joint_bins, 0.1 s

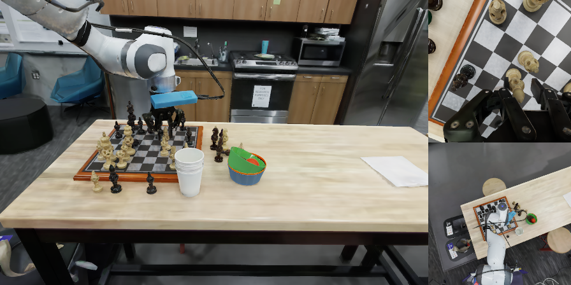R joints -9 19 -5 -105 3 125 -58, 613 -149 74, -2 0 -100, -67 74 2, 39. Camera -68 -456 467, 85 16 -49, 21 -98 3

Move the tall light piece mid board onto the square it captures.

128 128 128 128 128 128 128 114
